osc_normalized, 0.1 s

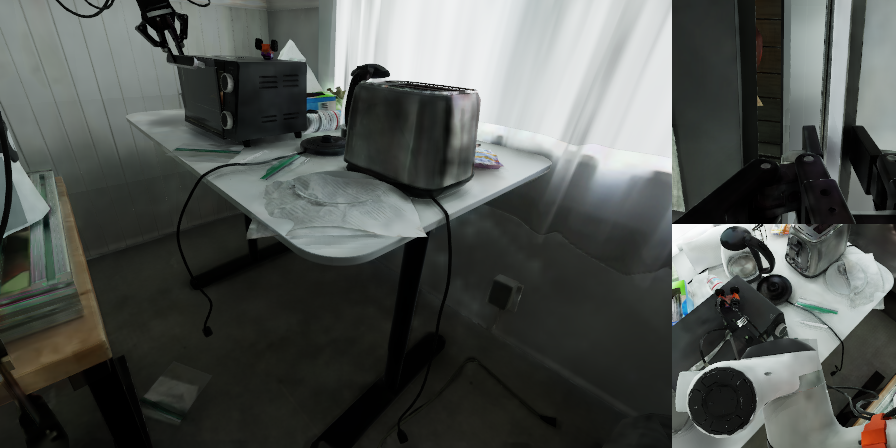R 408 383 206, 27 0 -96, -96 -6 -27, 24. Camera 119 -658 250, 56 67 -48, 78 -63 3

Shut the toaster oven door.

[0.016, 0.000, 0.000, 0.001, 0.006, 0.000, 0.46]
